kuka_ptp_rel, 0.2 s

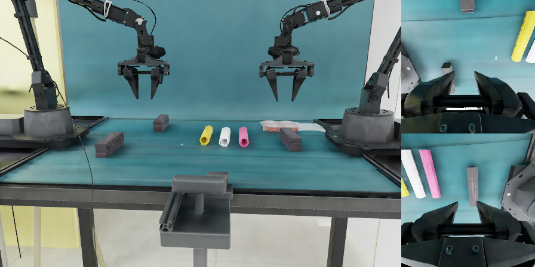R joints -10 -20 41 0 69 82, 38 -240 143, 0 -1 -100, -4 -100 1, 39. L joints 10 -10 31 0 67 -78, 50 181 145, 0 -1 -100, -4 -100 1, 40. Camera -936 -62 265, 97 7 -23, 7 -100 0

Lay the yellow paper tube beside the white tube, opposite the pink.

END
